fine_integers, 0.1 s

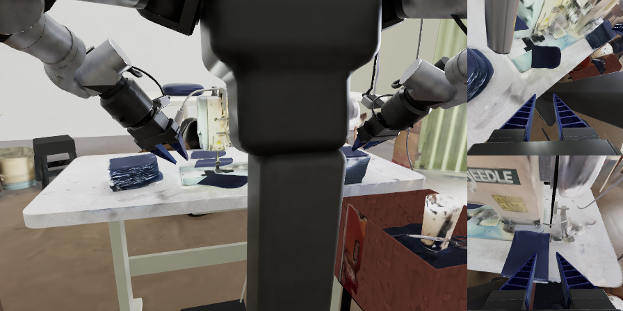R 159 -331 101, 76 9 -64, 12 -99 0, 42. L 127 213 112, 31 -58 -75, -55 -76 36, 38. Camera -610 235 331, 94 -21 -28, -22 -98 0
15890,-33149,10120,-27988,-1672,-13117,4213,12673,21293,11175,24573,-6323,6458,3774

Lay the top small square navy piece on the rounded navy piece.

15900,-33133,9807,-27986,-1654,-13111,4118,12665,21319,11152,24573,-6322,6462,3836
